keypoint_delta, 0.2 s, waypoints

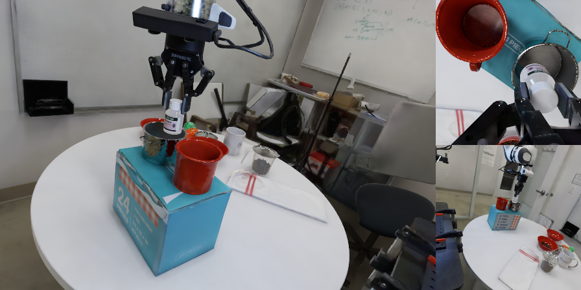R -51 171 532, 2 100 -2, -97 3 23, 34. Camera 464, 10 41 91, 97 -23 0

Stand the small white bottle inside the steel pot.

R491536503463501511528498496
